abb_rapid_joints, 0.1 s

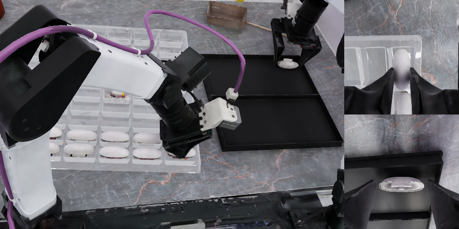R joints -5 145 131 -69 0 -1, 482 -349 28, 12 0 -99, -6 -100 0, 76. L joints -53 93 53 -24 21 37, 171 8 46, -5 -55 -84, -100 8 1, 22. Camera -266 190 713, 61 -20 -77, -12 -98 16
T_ROB_R: MoveAbsJ [-5.2,144.7,130.5,-68.8,0.3,-1.4], vmax, fine, tool0;
T_ROB_R: g_MoveTo 75.8;
T_ROB_L: MoveAbsJ [-52.9,93.2,52.8,-23.9,21.3,36.5], vmax, fine, tool0;
T_ROB_L: g_MoveTo 22.4;

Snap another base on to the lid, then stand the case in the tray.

T_ROB_R: MoveAbsJ [-5.4,144.7,129.9,-68.9,0.0,-1.5], vmax, fine, tool0;
T_ROB_L: MoveAbsJ [-52.9,93.2,52.8,-23.8,21.3,36.5], vmax, fine, tool0;
T_ROB_L: g_MoveTo 0.0;
